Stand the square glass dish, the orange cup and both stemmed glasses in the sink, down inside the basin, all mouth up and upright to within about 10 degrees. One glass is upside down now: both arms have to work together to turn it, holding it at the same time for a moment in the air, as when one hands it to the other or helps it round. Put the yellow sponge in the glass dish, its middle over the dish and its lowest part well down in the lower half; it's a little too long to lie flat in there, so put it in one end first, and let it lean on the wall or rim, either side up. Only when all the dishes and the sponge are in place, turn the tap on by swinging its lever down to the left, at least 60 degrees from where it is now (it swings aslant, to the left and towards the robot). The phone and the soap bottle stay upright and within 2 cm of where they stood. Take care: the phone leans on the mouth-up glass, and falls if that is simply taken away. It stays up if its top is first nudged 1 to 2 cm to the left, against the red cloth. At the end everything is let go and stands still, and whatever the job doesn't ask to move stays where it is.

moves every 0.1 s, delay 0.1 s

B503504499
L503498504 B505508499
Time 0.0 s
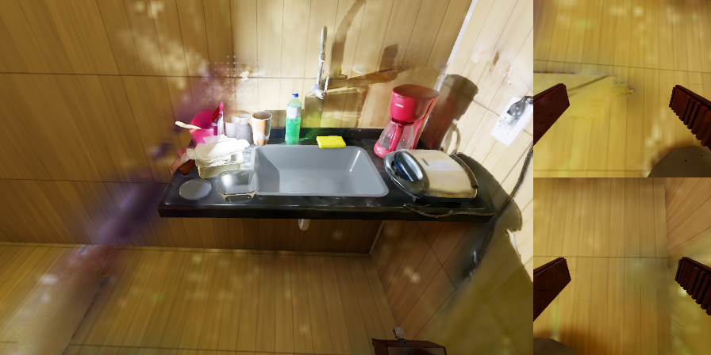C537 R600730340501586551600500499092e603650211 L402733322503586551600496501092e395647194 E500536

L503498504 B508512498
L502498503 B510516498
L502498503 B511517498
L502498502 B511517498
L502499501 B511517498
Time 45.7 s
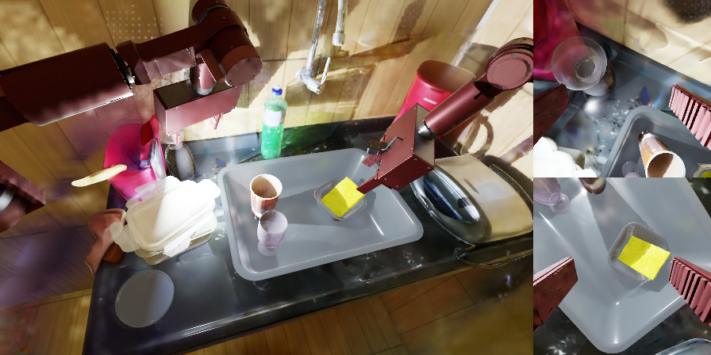C549 R568612345471594517539495592080e659513279 L467603367472591530574500567092e416555292 E492549

L488499496500474499495
L491499497500480499500
L493499498499486500500
L497500498499493500500
hold
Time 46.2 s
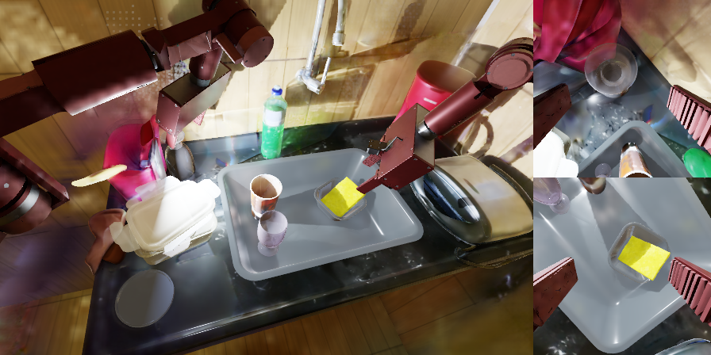C549 R568612345471594517539495592080e659513279 L461603365464591517544500590089e425554292 E492549

hold
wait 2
L499507500500496500500
L498513500500493501500
L497521499500490501500
L497529498500488501500
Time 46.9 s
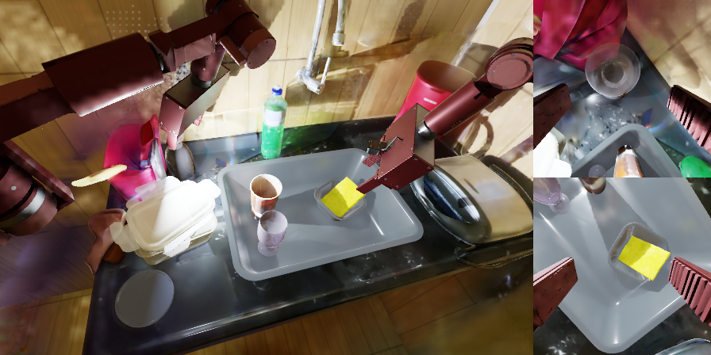C549 R568612345471594517539495592080e659513279 L461605365462591515537500593089e427555291 E492549

L495527499500492500500
L493524501500496500500
L491522502
L491522502
L492517502
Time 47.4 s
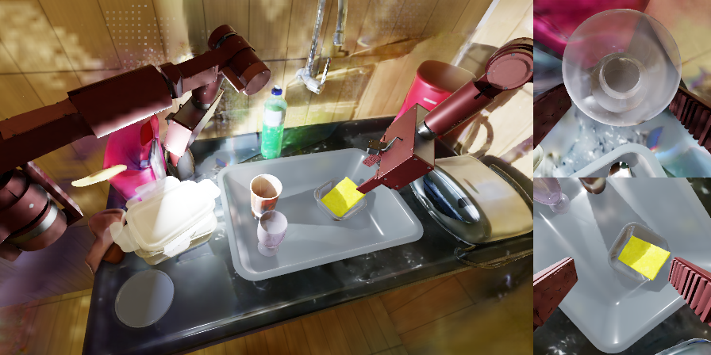C549 R568612345471594517539495592080e659513279 L457618365459591511526501596089e427561291 E492549

L494512501
L497507500500500500462e495498501
L499502500500500500462e498495501
L499499501500500500484
L500498502501500500487
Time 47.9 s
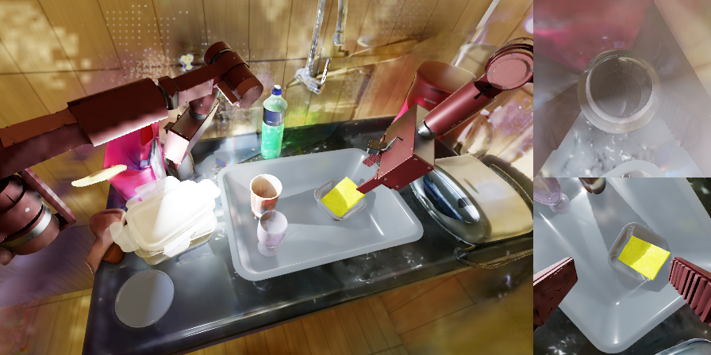C549 R568612345471594517539495592080e659513279 L455623365459591509526502597065e425564292 E492549

L500498501500500500487
L500500500500500500487
hold
hold
hold
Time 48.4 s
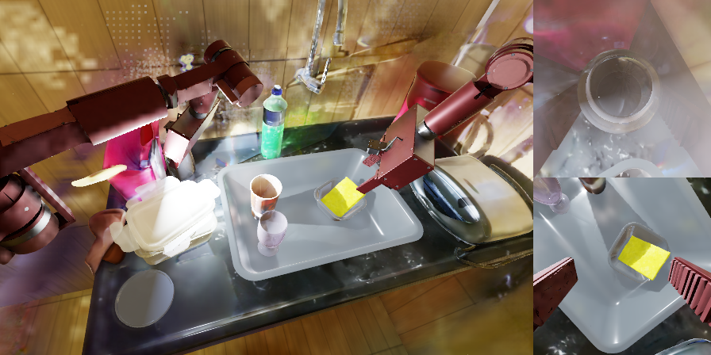C549 R568612345471594517539495592080e659513279 L455623365460591510526501596065e425563292 E492549

hold
L505494501
L509488501
L518472498500504500490
L524460495500507500490
L527449490500515500490
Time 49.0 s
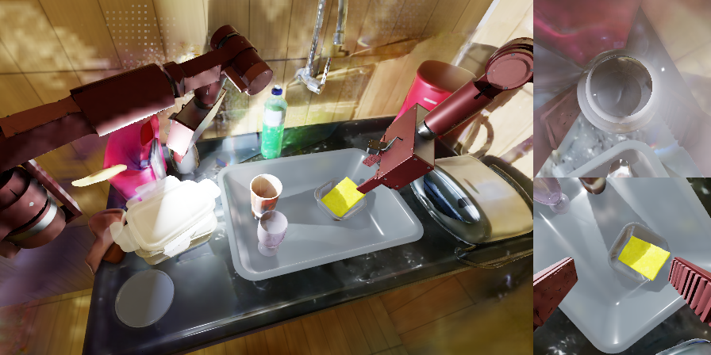C549 R568612345471594517539495592080e659513279 L461615365460591512529501596065e427559291 E492549

L526446485500522500490
L521449481503523493490
L516452478506523486490
R491489496500500504500 L509462479508518479490
R482478492499500507500 L506472481508512473490
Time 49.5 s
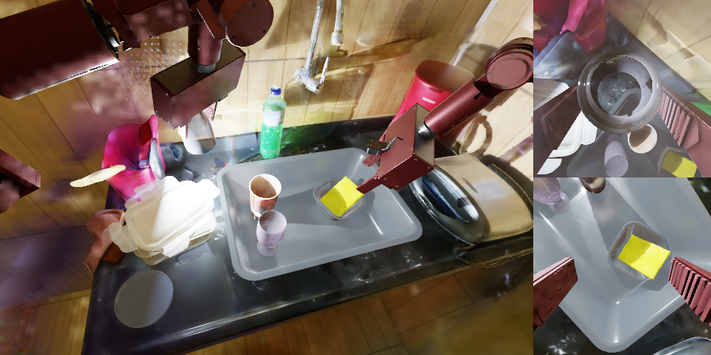C549 R567611344471594517539495592080e659513279 L472588355481594530563488577065e413550291 E492549

R469462488498499510500 L502475482508509470490
R459450485498498513500 L502480482508507470490
R457447484499499514504 L501484482507505471490
R458448484498499514500 L501484483507505470490
R458448484498498514500 L500486483507505470490e464566474
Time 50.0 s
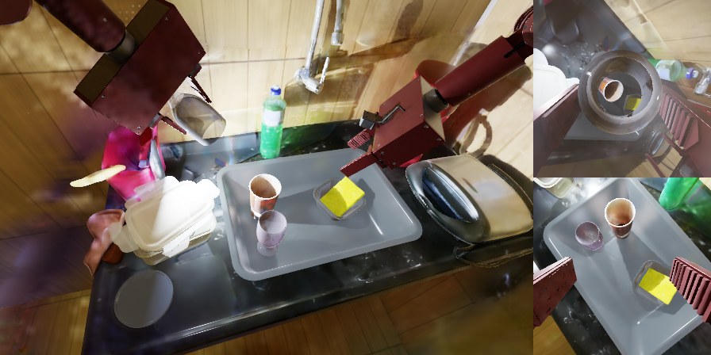C549 R548589337451586514537506593082e660512277 L475575345537583542555444562065e381567285 E492549

R457446483498498515500 L500484483507505470490e473570470
R457447483498498515500 L501486483506506470490
R457447483498499514500 L501484482507506469490
R458448483498499514506 L501485482506505470490
R458448483499498514506 L501487482506505470490
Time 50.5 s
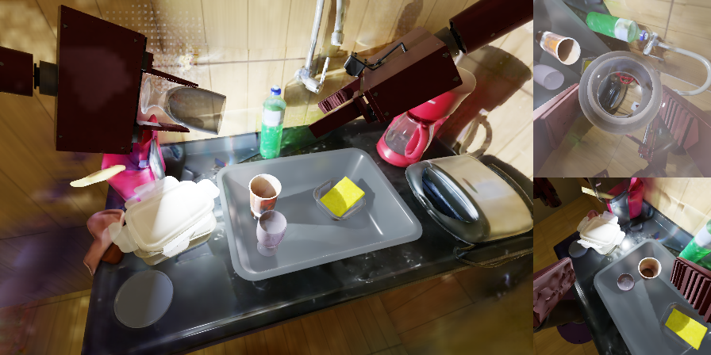C549 R525560329429570510531519593085e658511278 L476565336579542545518414548065e369602268 E491549

R458448483498498514500 L501487482506505470490e519567454
R457448483498498514500 L501485483506505470490e530563455
R462471490499499509500 L502484482506506470490
R467494495499500504500 L500483481506506469490
R483502498 L501489486504505476490
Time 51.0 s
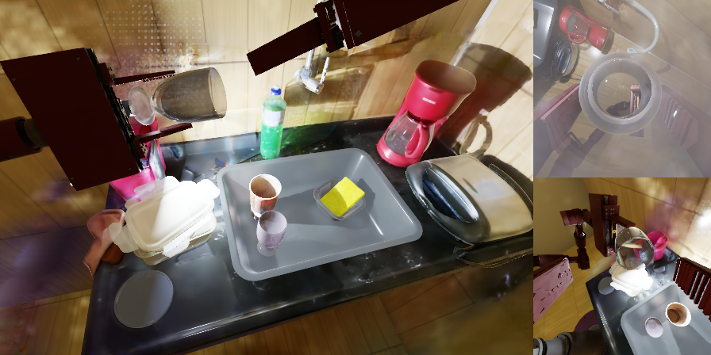C549 R503537321415552506523527594089e652509282 L477554326592486537472411536065e379632246 E491549

R496501499e499506506 L501493490502503482490
Re501507504 L501496495501502491490
hold
hold
hold
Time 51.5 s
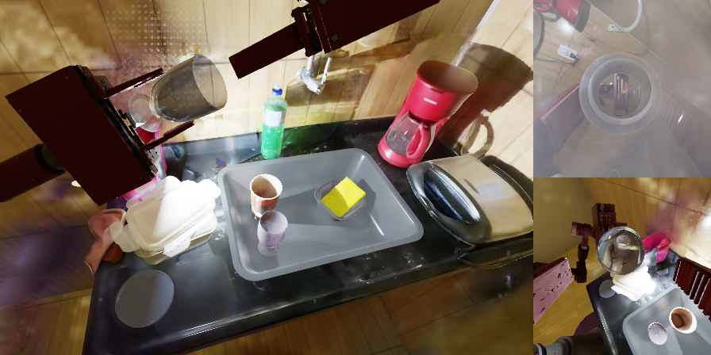C549 R500538321415552506523527593089e649509285 L477552323588465532455418535065e391642236 E491549

hold
R494504500
R487508500
R478514500
R472517500
R474516501
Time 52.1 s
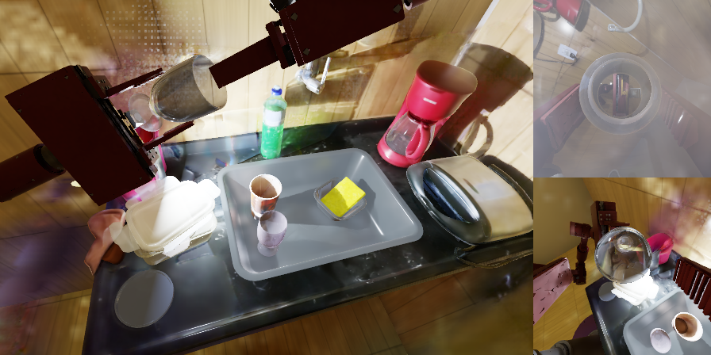C549 R493542321415552506523527593089e645509288 L477552323588465532455418535065e391642236 E491549

R476515501
R482512501
R487508500
R493504500500499500463
R498501500500499500463
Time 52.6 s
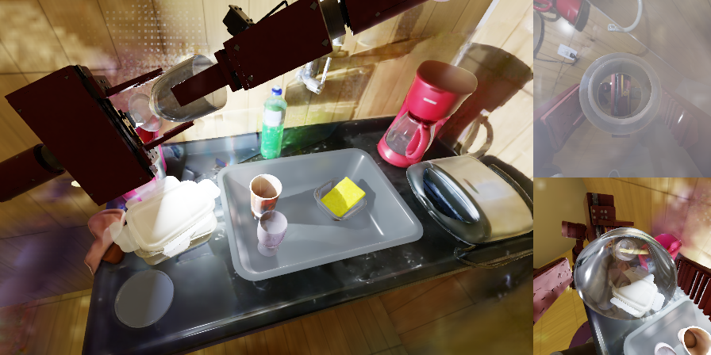C549 R484548322415552506523527593079e636508292 L477552323588465532455418535065e391642236 E491549

R500500501500500500484
R500500500500500500484
R500500500500500500484
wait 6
L500500500500500500525
L500500500500500500525
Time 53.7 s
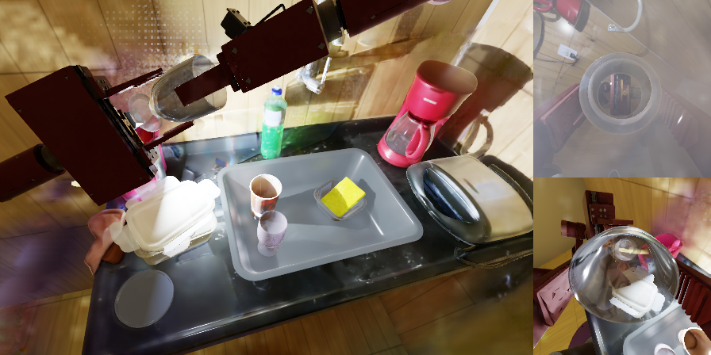C549 R483549322415552505523527594069e635509293 L477552323588465532455418535072e391642236 E491549

L500500500500500500510
hold
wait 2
L490506501
L480512502
L465518502
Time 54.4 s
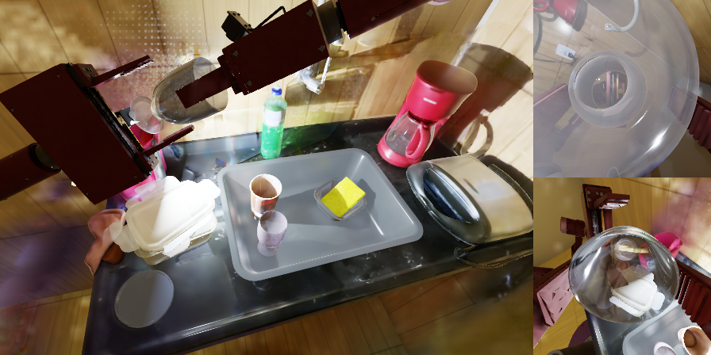C549 R484549322415553505523527594069e636509293 L474552323588464532454418534089e390643235 E491549

L455525500
L449517485
L446507470
R512508501499502495490 L457501470
R524517503497504490490 L471497476
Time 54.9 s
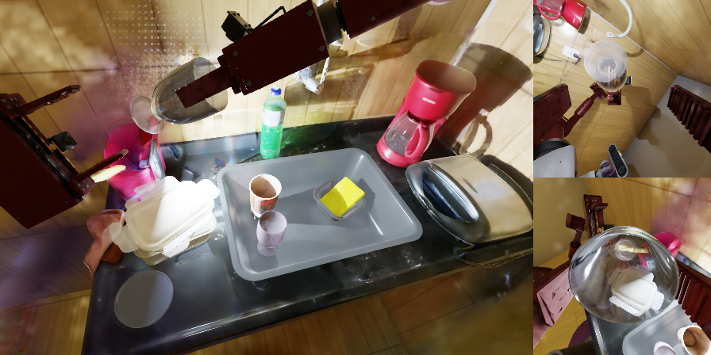C549 R484550322416554505523527593069e636508292 L449559316587464532454418534089e383645223 E491549

R540527506496507483490 L485498486
R552536507494508477490 L497500497
R556539508493508476490
R556538508493509476490
R557538507494509475490
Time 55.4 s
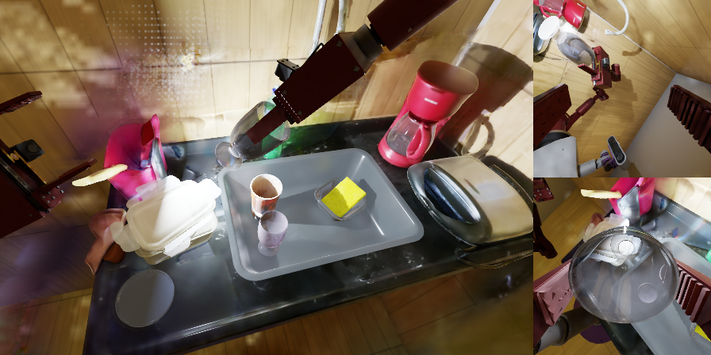C549 R509567325442581507546525585069e636499285 L444559311587464532454418533089e380645218 E491549

R557538507494508475490
R556539507493508476490
R555539506493509476490
R547544507494508479490
R540549507495506482490
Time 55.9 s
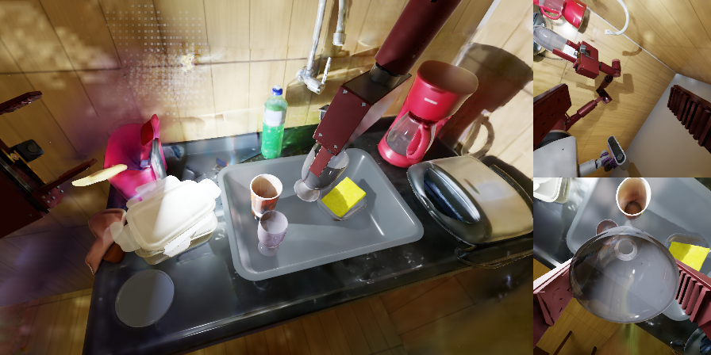C549 R538587328483599502567510574069e628493284 L444559311587464532454418534089e380645218 E491549

R525554505497504488490
R512558505498502493490
R502559504498501497490
R497557503
R497549502
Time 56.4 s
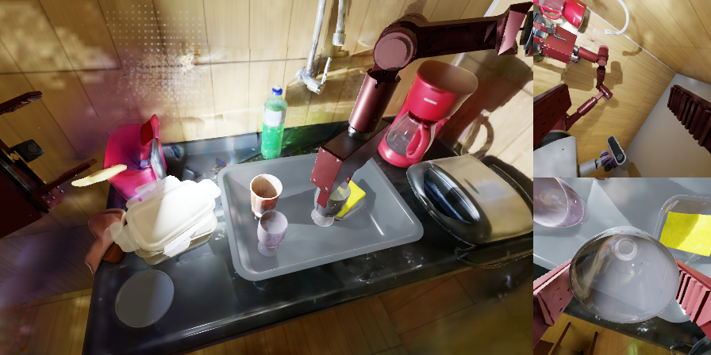C549 R547616332499600498572502569069e619500293 L444559311587464532454418534089e380645218 E491549

R498542500
R499533500
R500526499
R501519499
R501514499
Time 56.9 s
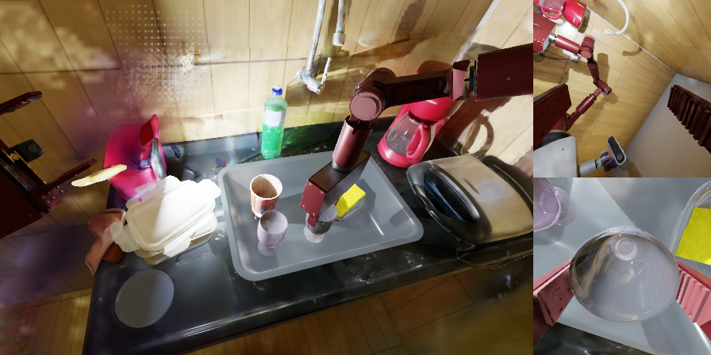C549 R546635332499600497572503570069e615508300 L444559311587464532454418534089e380645218 E491549

R501507500
hold
hold
hold
R500500500500500499517
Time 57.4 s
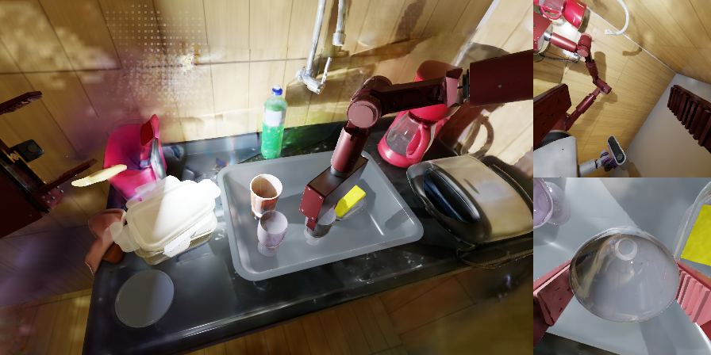C549 R546638331499600497572503569069e614510302 L444559311587464532454418534089e380645218 E491549

R500500500500500499517
R500500500501500500507
hold
hold
hold
